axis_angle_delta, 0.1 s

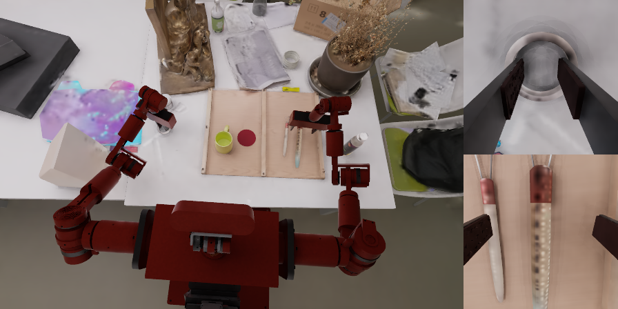R 529 -346 58, 15 -1 -99, -9 -100 0, 93. L 512 314 20, 0 0 -100, -39 -92 0, 31. Camera -2 -32 1166, 33 1 -94, 6 -100 1

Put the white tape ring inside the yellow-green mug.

right position: -0.2 0.0 -0.3; rotation: -0.40 0.91 0.08 0.3; gripper: 9.4
left position: 0.0 0.0 1.4; rotation: -0.82 0.43 0.37 0.3; gripper: 3.6
